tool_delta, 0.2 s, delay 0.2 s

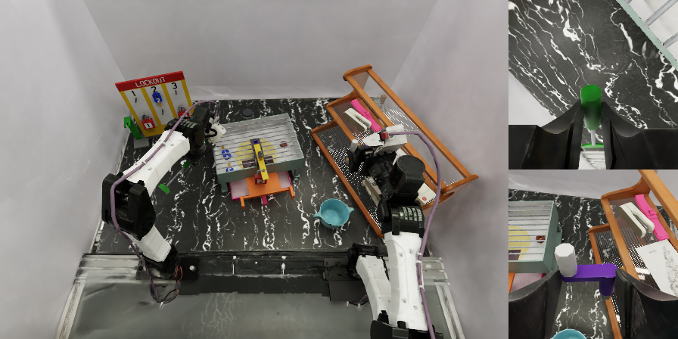R 290 660 459, -18 15 97, 98 1 18, 57. L -232 807 530, -15 90 40, 74 37 -56, 18. Camera 962, -2 86 52, 100 2 0

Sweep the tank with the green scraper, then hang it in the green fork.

R501501500499499500459 L541491452520515494482
